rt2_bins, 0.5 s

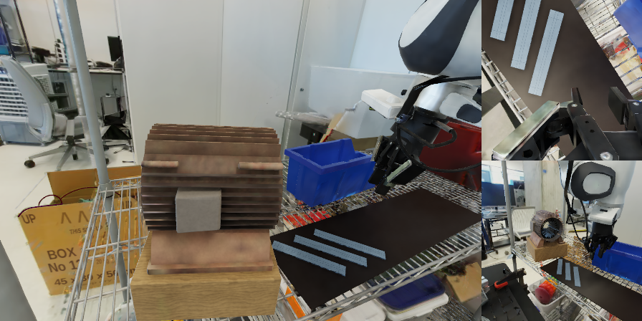R 608 5 129, 12 16 -98, 93 -37 5, 36. Camera 267 423 365, 87 -27 -42, -26 -96 7

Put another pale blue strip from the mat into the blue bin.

0 94 139 91 152 124 97 153
